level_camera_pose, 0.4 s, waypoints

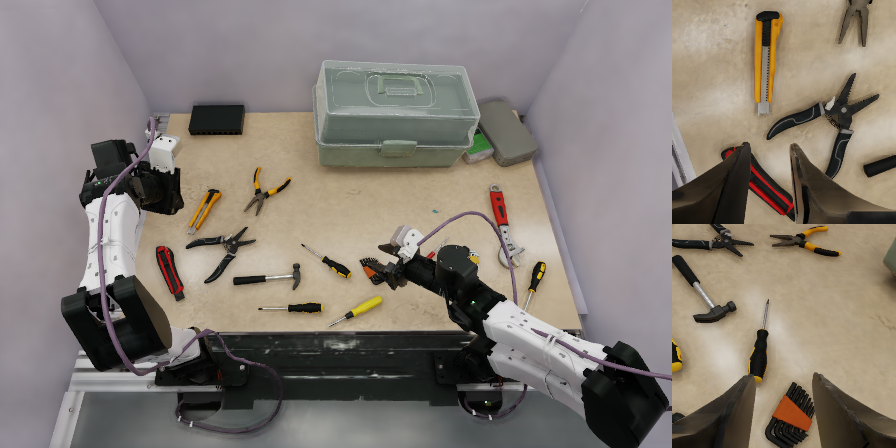R 93 819 373, -82 21 54, 53 -10 84, 40. L -366 787 495, 16 77 62, 97 0 -25, 30. Camera 972, 0 88 48, 100 0 0
R523705343418521554553490584040 L408697374516577562597500475030

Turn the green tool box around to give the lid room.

R538708348421520558561511579041 L409697374517577562597499475030
